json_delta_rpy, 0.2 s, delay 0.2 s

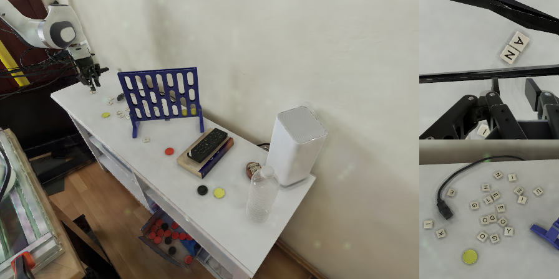R 446 478 41, 0 1 -100, 85 52 0, 37. Camera 182 -579 569, 50 51 -70, 70 -71 -3

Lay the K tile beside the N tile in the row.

{"arm": {"position": {"x": 2.9, "y": -26.3, "z": -1.8}, "rotation": {"roll": 0.1, "pitch": 0.0, "yaw": 17.3}}}
